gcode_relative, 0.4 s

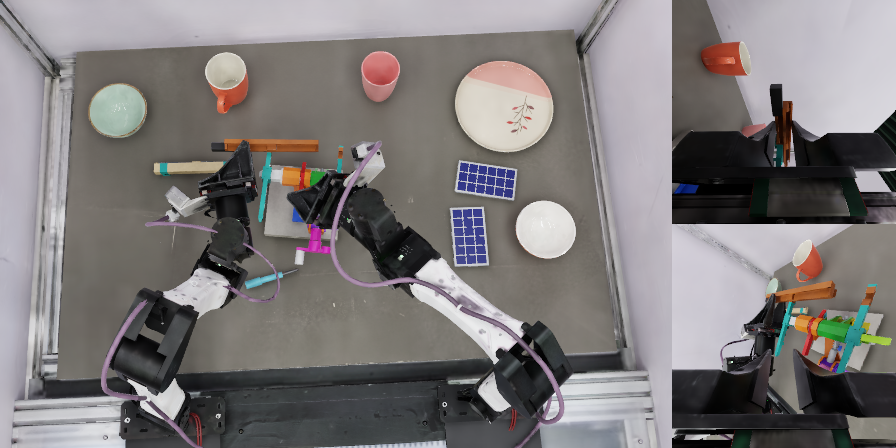R 361 32 245, 71 60 -36, 19 -65 -73, 33. L 466 141 199, 99 12 4, -4 -2 100, 25. Camera -14 -11 1441, 26 -1 -97, -5 -100 0

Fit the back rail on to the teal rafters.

T1 G91 G1 X0.0 Y0.0 Z0.0 A0.0 B0.0 C0.0 S33.1
T2 G91 G1 X4.6 Y0.3 Z1.9 A-0.2 B0.0 C-1.8 S0.0
